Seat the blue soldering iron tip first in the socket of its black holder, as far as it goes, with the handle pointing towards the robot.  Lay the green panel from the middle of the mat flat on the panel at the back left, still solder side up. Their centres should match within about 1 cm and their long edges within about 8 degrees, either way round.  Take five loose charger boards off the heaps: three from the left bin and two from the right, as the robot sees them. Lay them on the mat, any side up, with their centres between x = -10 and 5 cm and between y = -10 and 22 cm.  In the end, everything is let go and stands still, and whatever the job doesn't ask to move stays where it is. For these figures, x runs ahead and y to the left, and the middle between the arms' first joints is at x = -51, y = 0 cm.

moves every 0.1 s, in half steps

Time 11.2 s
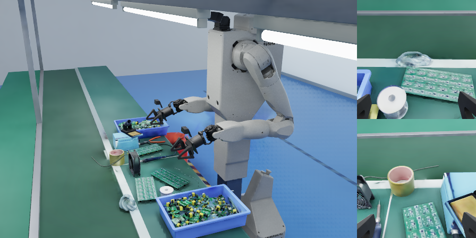C520 R454685748413536465464503593089e604672801 L497685634415538465463501593089e642672697

R493500531506490496500 L502516522479508492476
R491496535506488496500 L501512520479508494476
R482494559514484497500 L506526534470514489488
R489490536510486497500 L508516512478508492500
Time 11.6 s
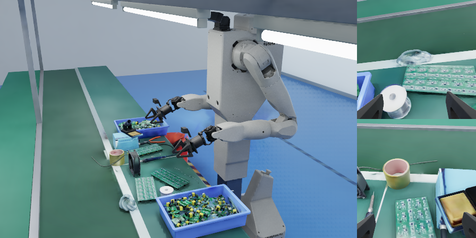C520 R453686756418541460456500590089e601672809 L497688639414538465469517593064e646671694

R487492546511482493500 L505528538463518486500
R482490559514480492500 L505518521471510491500
R474490597521466489500 L506530541463518486500
R466490630529458485500 L510538547449520483500
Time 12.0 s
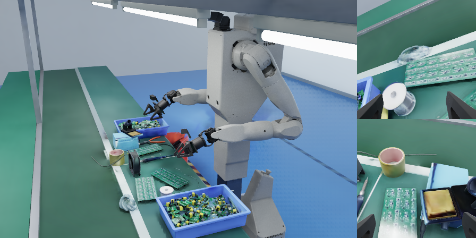C520 R450684766425548454446496584089e594669824 L498692644415537463477537590065e651669688

R464494653534446478500e382398719 L508548569436530476500
R458494683540438474500e362360739 L512554564436528476500
R451488712545428470500e340322752 L511548555436526478500
R442482741551418466500e317286756 L506544558437526479500
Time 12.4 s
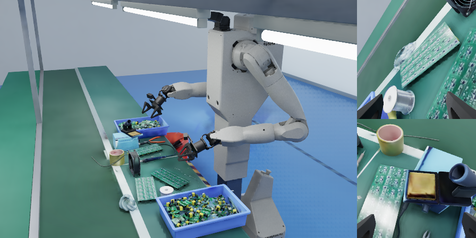C520 R448687782440560447430492571089e583660846 L501704662413536465507577563065e655667673

R436474769557408462500e298254751 L502542556437526479500
R429468787562404459500e284240735 L499546553437526481500
R425460803565398458500e271228713 L500552551437526481500
R425454799565400458500e273236686 L496554533454520485500
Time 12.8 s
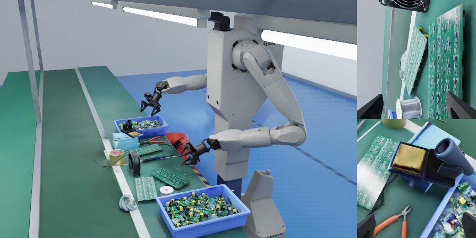C520 R445689798455570445417491555089e573647862 L503715676412535467528593524065e651667663

R424448796565400458500e274246659 L490554515471514491500e481514512
R426444780560406458500e286266634 L487544495484506498500e490514537
R428440761557412462500e297286608 L490536503494502500500
R431436737553422466500e319310586 L500532511
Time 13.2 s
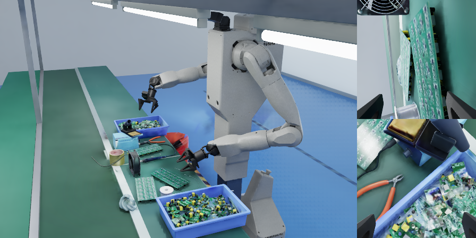C520 R442690815474580446406493535089e560633874 L502724676412534466532594513065e648669666

R437436709547434471500e341336567 L497520501
R447438670539446476500e370364550 L495508496e501504522
R457446631530460483500e400394533 L495502496e501502520
R466454592521474489500e430426521 L496496499
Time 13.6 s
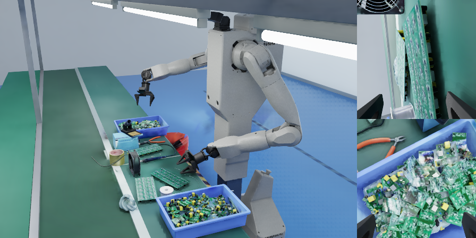C520 R438685835495589455401500512089e546619880 L501727676412534466532594513065e648670669

R476468549512486496500e460456511 L500500506
R486486510
R500500494 L499498497
R500500494 L499498497
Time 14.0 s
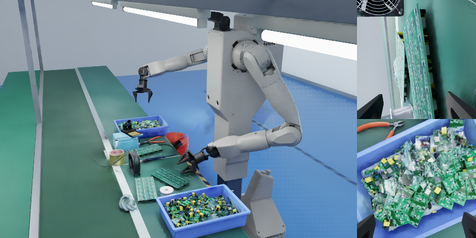C520 R435683840497591459400501509089e542614881 L501727676412534467532594513065e648670669

R498498495
R498496495
R497496497
R499498497
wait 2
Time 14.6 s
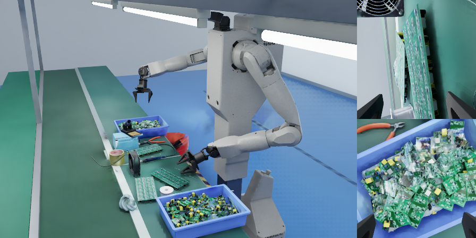C520 R435683840497591458400501508089e542614881 L501727676412534467532594513065e647670669

R521524489507492498469 L482504496
R544550478514484497469 L465510491500502500500
R574582468522474493481 L456506486499504502500
R586596464525468490500 L459504485
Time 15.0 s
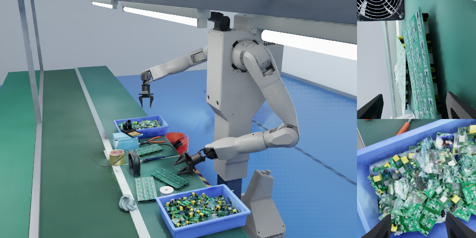C520 R445694835504595468400503496056e542613882 L496728675411533469531594511065e644672668

R582588464524468492500e496496500 L468502482e477510504
R568574466523472496500e490500498 L475504480
R545554470518480498500 L480502484
R539544476514482497500 L481500487
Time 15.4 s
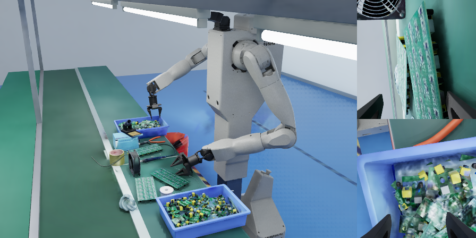C520 R461711828515597483403511479056e541612882 L492729672411534469532594511065e641673668

R519526488511486500500 L488498487504498501460
R506518489509490503500 L493494491507498505460
R507514492507494503500 L496492492510494508460
R509512493504494500500 L500494494514492507469
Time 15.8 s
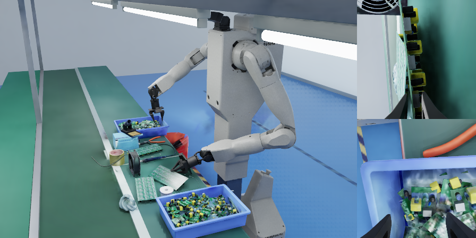C520 R464715826516598489405512473056e539612881 L491729670411533469530594515015e640673668

R499504497 L503496497517494506485
L504502500516494504492
R493496502 L504502501507496503492
R497498503 L504502501504498501492
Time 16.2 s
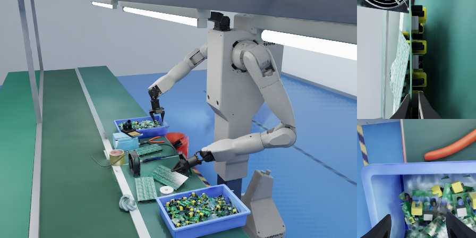C520 R465716826516598490405513472056e538612881 L491729670411532469525594524009e641673672

R497498503 L502500501
hold
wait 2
R496522505504504500500 L499468491500504500492
R492542510508506501500 L498436482500510500492
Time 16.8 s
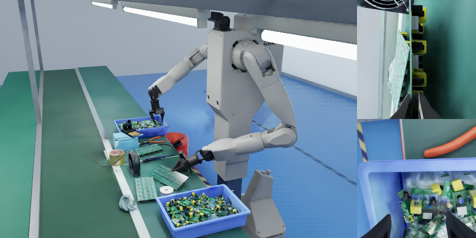C520 R464717826516598492405513471056e538613881 L492728670411534470527593526009e642673671

R490544505506508502500 L490418458497520503492
R491522497 L487434450496520505492
R495520496 L483440436496524505492
R498516499 L485452454497522503492
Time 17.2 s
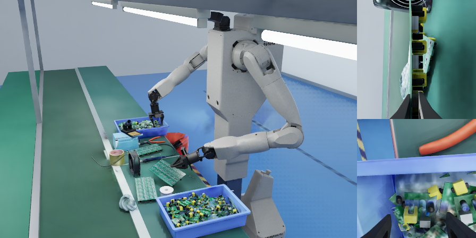C520 R463723828515599495404513475056e538618878 L491716661407534485531593522009e645668655

R501518498 L465452446497532503492
R504512495 L464468453497522503492
R504516495 L446460433496530505492
R501512496500500500460 L431480434498532506492
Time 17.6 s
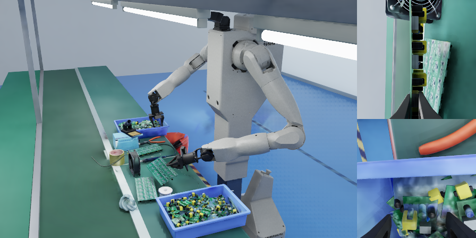C520 R463725828515599495404513475049e538620878 L485712655406534506535592516009e640665641

R501508496500500500460 L437486440496524505492
R502502494498500499460 L430492436493518506492
R501502496498502499468 L448496474500518504492
R501502496500502500468 L444506477501520503492
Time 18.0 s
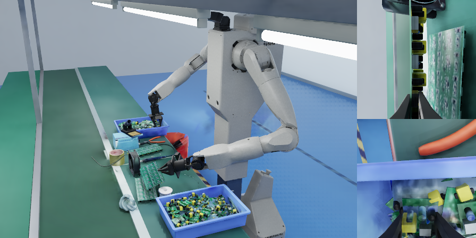C520 R464726827515599495404513475032e538621877 L475714646408534519536593509009e629664631

R503502499500500500468 L437508462499518504492
L445510469498514506492
L461512473498506506492
R499478497 L479512492
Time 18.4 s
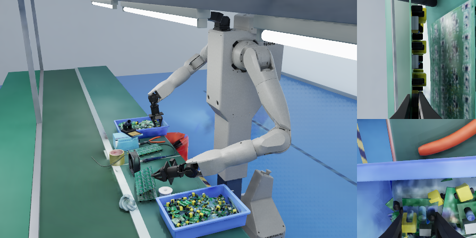C520 R463726827515599495404513476032e538620878 L467719639409533525536593506009e620665629

R498454499 L490518505
R501446503 L493506508
R501450509 L490490503
R506462507 L488482498
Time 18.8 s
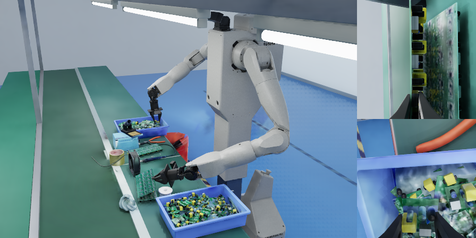C520 R462717827514599493404512476032e538614880 L468723641410534526537593506009e619666630

R511470504 L490482498
R509478503 L491482497
R507482503 L489484496
R506490502 L491488497
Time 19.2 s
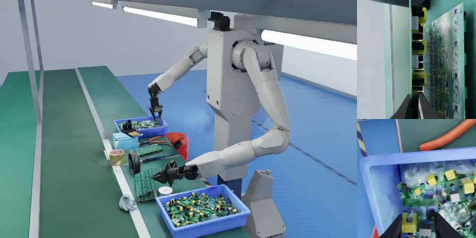C520 R463712827514599494404512476032e537609882 L467721641409533526536593506009e619666630

R504496501 L494492498
R504498501
R501496503
hold
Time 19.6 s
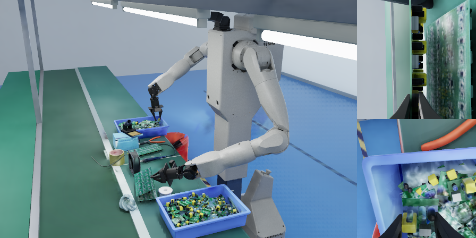C520 R463712827514599494404512475032e537609882 L466720640409532526535593506009e618666630

hold
hold
hold
hold
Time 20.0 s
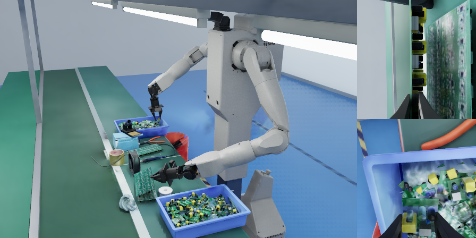C520 R463712827514599494404512475032e537609882 L466720640409532526535593506009e618666630

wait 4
R506494466500498500490 L501512503
R513486432499496502490 L500524504
R509482412499492504490 L499528504
R498480420499492508490 L499516504
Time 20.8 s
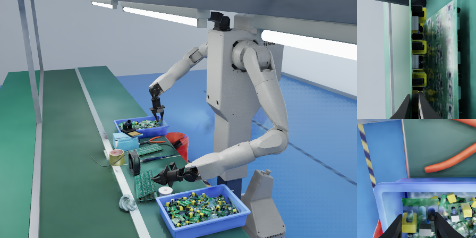C520 R467710816515599496405513472032e535611881 L467724641409532526535594506009e618667631

R498486420498494506490 L496508500
R500490425498496506490 L496506499
R498494420496496505490 L498506499496500499540
R492494418496494505490 L500504500496500499540
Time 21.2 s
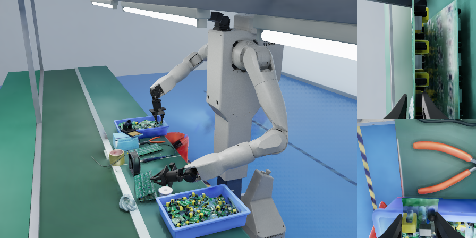C520 R468709805513599497405511470032e534618878 L466724641409532527534594506016e617667631

R492496414498494506490 L500504500494500498540
R491496416498496506490 L500506500496500499528
R489500408496496505490 L501506503492502499515
R487502420496496505490 L502506501492502499506
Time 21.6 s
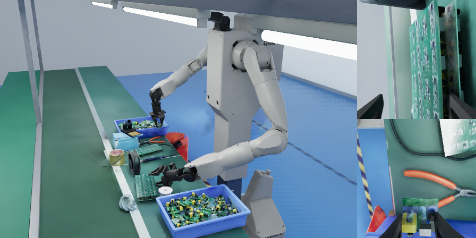C520 R468709790511599498406510466032e531629870 L466724641409532526534594502064e617667631

R487508393496494505490 L501506503489504500500
R485512368498492506490 L502504501487504501500
R484516336495492507490e448594393 L502504501485504501500
R478516319495490507490e439592377 L500502500492502499500
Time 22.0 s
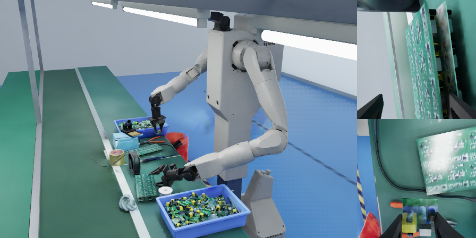C520 R468712772510600498408508462032e526642859 L466724643409533526532594493065e617666630

R476516312497490507490e431586363 L499502497
R474514300497488509490e428582349 L500504496
R476514288497488509490e428576339 L501504496
R479514283497488509490e429568330 L501504496
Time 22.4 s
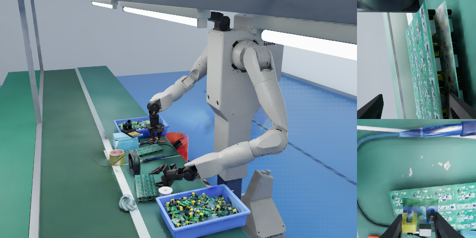C520 R466717744507600498410505457032e517654838 L466724643409533526532594492065e617666629

R479514283497488509490e433556326 L501504498
R478514289497488509490e440546324 L501504498
R481516294497488507490e447536322 L501502496
R487532324498490506490e465530342 L501502498
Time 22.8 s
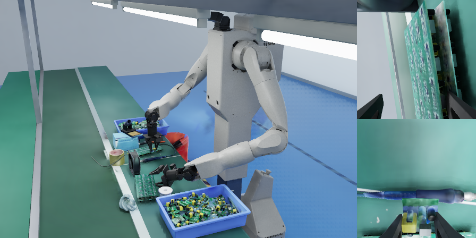C520 R463721716503600498412502452032e509662815 L466724642410534526533594492065e617666629

R489550351499492504490e481526361
R492554395499494504490e495522398
R498552435e506516432
R503542469
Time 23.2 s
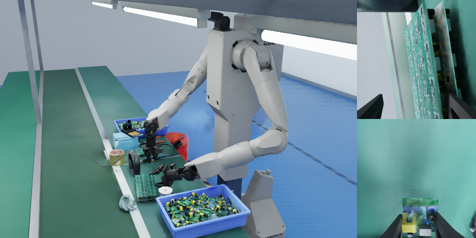C520 R462730698502600497413500450032e508665797 L466724642410534526533594492065e617666629

R499534487
R499526491
R502522490
R503514491500498500514
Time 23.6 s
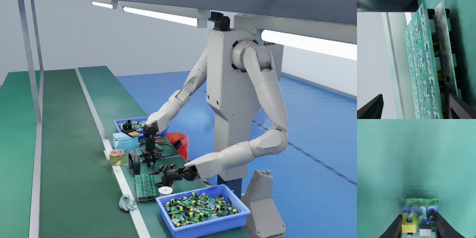C520 R461735698502600498413500450032e509666795 L466724642410534526533594492065e617666629

R503506493500498500514
R502502494500498500513
R502500494
R500500494
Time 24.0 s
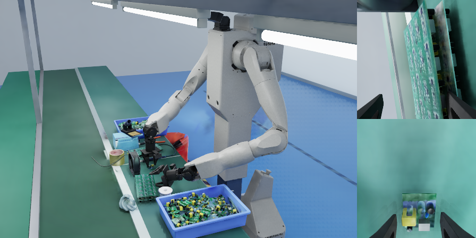C520 R462735698502600498413501450044e509666795 L466724642410534526533594492065e617666629

R502502494
R502502494
hold
hold
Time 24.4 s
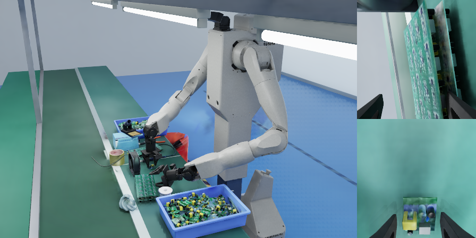C520 R462735697502600498414501450044e509666795 L466724642410534526533594492065e618666629

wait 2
R500466500 L523498507
R500432500 L548498514
R492408533497498501513 L563466515
R477404573495498502513 L562438510
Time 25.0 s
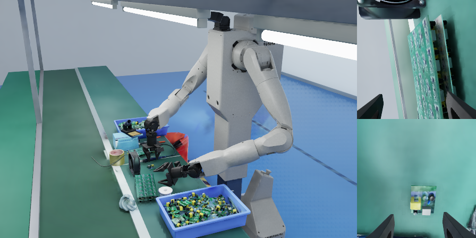C520 R463723698503600496415500447053e507664800 L474720645409533526533594492065e625662627

R471440624497496501508 L567412474507494488500
R472474650498494499500 L577408443514486475500
R486494659499492497500e511452643 L591432410520478463500
R492494659499492497500e515444644 L602464404526476454500
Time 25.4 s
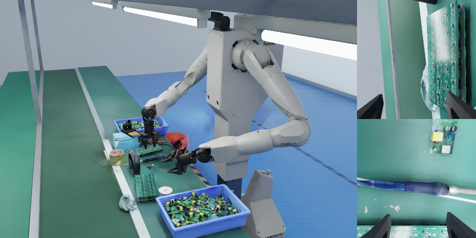C520 R459717722504600494417500444057e506657821 L486701631414546520549587509065e638649616

R484482663496492499500e519434644 L604478400530476449500
R476476673496492499500e527424646 L601478401527476450500
R481484632e518442605 L565486441516486470500
R485484637501494498500e525434605 L562488448515488471500
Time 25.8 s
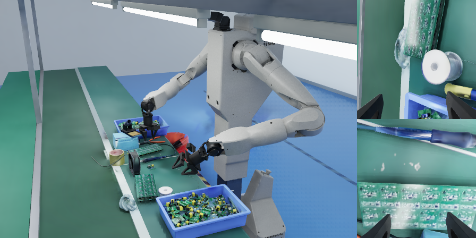C520 R455713745505599491420498440057e509648841 L501696612426566516567567532065e647633606

R495492588 L550500474515492476500
R494494592500496500500 L560488441515484471500
R498494557 L543490454510488478500
R494488590499496497500 L563484434518482468500
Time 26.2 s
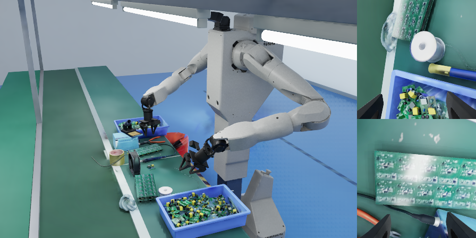C520 R454711757505599489422497437057e512641851 L509692604435574517572554543065e650626603

R494492573 L549496461514490475500
R490490595500496500500 L561484435517484470500
R493492566 L544496461513490477500
R494492592501496498500 L549486443515484476500
